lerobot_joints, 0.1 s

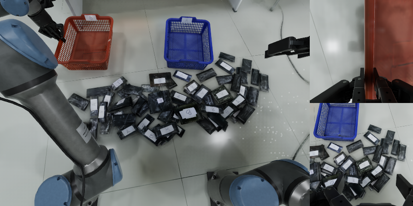R joints -72 -55 -112 -77 81 15, 377 -367 410, 46 -1 -89, -1 -100 1, 88. L joints -61 -129 -64 -81 82 27, 721 502 135, 0 -17 -99, 2 -99 17, 16. Camera 73 -1 753, 41 0 -91, 0 -100 0
{"right_j1.pos": -72.1, "right_j2.pos": -54.7, "right_j3.pos": -112.3, "right_j4.pos": -76.8, "right_j5.pos": 81.4, "right_j6.pos": 15.2, "right_grip.pos": 100, "left_j1.pos": -61.3, "left_j2.pos": -129.4, "left_j3.pos": -63.8, "left_j4.pos": -81.3, "left_j5.pos": 81.7, "left_j6.pos": 27.0, "left_grip.pos": 18}

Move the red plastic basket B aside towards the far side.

{"right_j1.pos": -72.1, "right_j2.pos": -54.7, "right_j3.pos": -112.3, "right_j4.pos": -76.8, "right_j5.pos": 81.4, "right_j6.pos": 15.2, "right_grip.pos": 100, "left_j1.pos": -58.1, "left_j2.pos": -132.8, "left_j3.pos": -60.6, "left_j4.pos": -81.7, "left_j5.pos": 82.1, "left_j6.pos": 30.9, "left_grip.pos": 0}
